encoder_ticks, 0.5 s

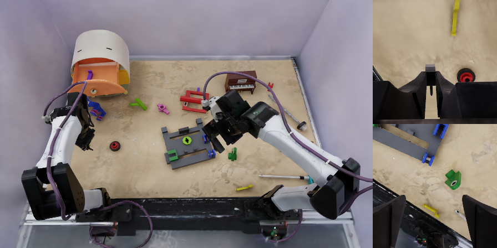R joints 40 76 70 -60 0 -1, 212 -127 180, 30 27 -91, 65 -76 -1, 84. L joints 10 76 56 -59 -25 -54, 222 391 116, 9 45 -89, 92 -38 -10, 13. Camera -162 13 966, 49 -1 -87, -1 -100 0
2504,2913,2846,1371,2044,2040,84,2162,2911,2686,1375,1761,1431,13

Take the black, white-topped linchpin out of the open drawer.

2504,2913,2846,1371,2044,2040,83,2258,2954,2517,1542,1713,1156,0
